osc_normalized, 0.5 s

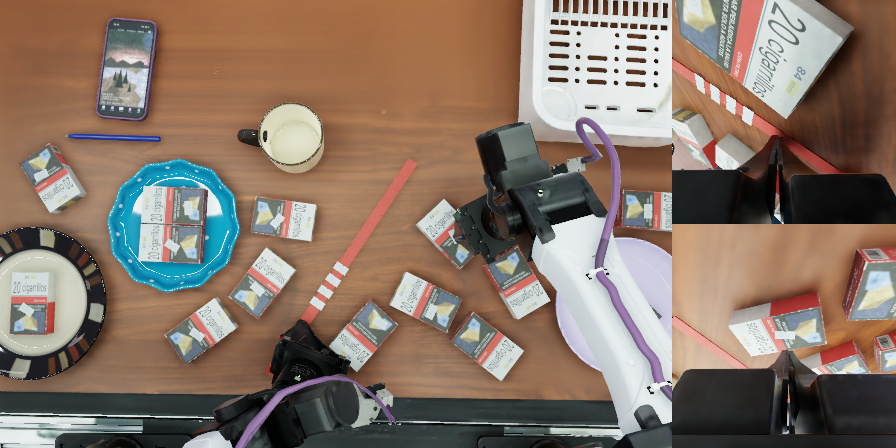R 323 -185 59, 2 -1 -100, -89 -46 -2, 0. L 184 45 15, 44 -29 -85, -83 24 -51, 0. Camera 278 -22 844, 8 2 -100, 0 -100 -2

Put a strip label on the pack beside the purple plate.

[-0.109, 0.387, 0.028, -0.063, -0.051, 0.266, 1.00, 0.000, 0.000, 0.000, 0.000, 0.000, 0.000, 1.00]
